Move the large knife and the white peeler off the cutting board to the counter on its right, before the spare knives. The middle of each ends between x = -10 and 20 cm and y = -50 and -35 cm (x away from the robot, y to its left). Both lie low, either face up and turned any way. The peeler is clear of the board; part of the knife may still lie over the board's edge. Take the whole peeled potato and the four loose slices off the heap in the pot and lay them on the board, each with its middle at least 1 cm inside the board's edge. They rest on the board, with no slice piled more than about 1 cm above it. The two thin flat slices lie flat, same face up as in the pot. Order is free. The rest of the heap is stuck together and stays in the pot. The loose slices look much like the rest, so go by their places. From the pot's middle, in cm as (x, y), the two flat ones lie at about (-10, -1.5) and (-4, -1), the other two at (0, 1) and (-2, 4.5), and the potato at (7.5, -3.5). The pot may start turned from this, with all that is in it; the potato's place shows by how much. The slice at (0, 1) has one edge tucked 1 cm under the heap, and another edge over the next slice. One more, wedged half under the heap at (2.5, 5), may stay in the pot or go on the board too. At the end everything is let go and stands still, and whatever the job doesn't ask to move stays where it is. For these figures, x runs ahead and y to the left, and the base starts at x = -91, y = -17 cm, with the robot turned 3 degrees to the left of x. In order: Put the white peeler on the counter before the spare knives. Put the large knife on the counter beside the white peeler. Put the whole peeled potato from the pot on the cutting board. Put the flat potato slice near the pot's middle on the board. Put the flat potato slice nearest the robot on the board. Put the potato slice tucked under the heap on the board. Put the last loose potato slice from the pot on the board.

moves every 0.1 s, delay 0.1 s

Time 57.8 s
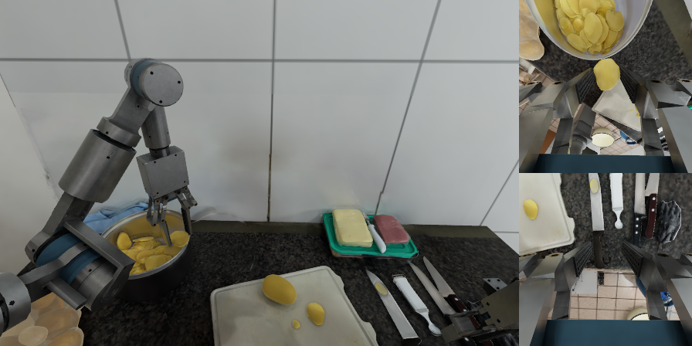C530 R597629317500597526600499502052e640603302 L451609362500600499570500571046e421576322 E500530

hold
hold
hold
L506512500e502508498
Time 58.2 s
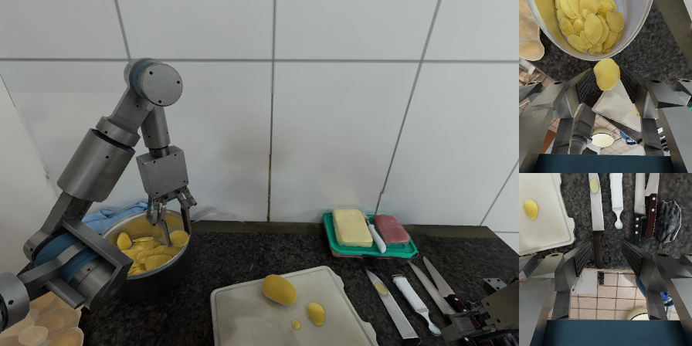C530 R597629317500597526600499502052e640603302 L451609363500600499570500571046e421577322 E500530

L522541498499499501490e510527493
L540574493499498502490e519547485
L553592484e524559477
L558593475500501500490e525559471
